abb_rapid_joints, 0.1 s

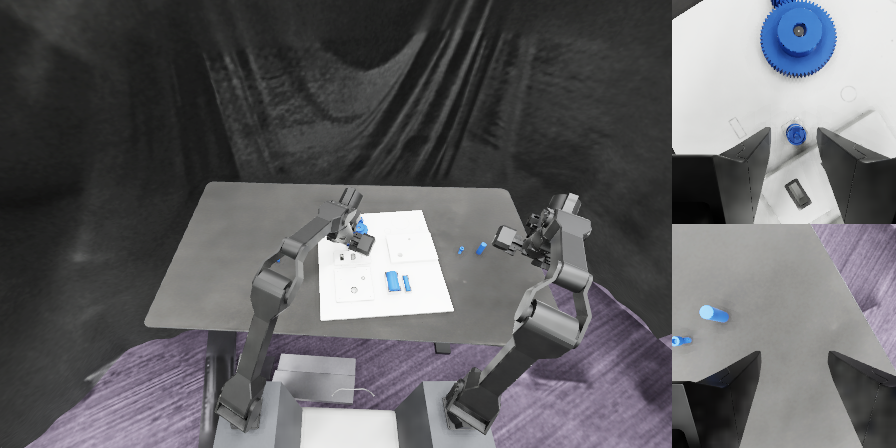R joints -33 107 89 -52 0 0, 358 -485 120, 28 -19 -94, -55 -84 0, 50. L joints -28 134 111 -47 0 0, 471 3 36, 30 -15 -94, -47 -88 0, 34. Camera -90 22 844, 62 2 -78, 0 -100 -2
T_ROB_R: MoveAbsJ [-33.2,107.0,88.6,-51.9,0.1,-0.1], vmax, fine, tool0;
T_ROB_R: g_MoveTo 50.4;
T_ROB_L: MoveAbsJ [-27.7,134.1,110.9,-47.3,0.0,0.3], vmax, fine, tool0;
T_ROB_L: g_MoveTo 34.3;

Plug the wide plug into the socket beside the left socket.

T_ROB_R: g_MoveTo 50.1;
T_ROB_L: MoveAbsJ [-27.8,133.3,112.5,-49.4,0.0,0.2], vmax, fine, tool0;
T_ROB_L: g_MoveTo 30.7;
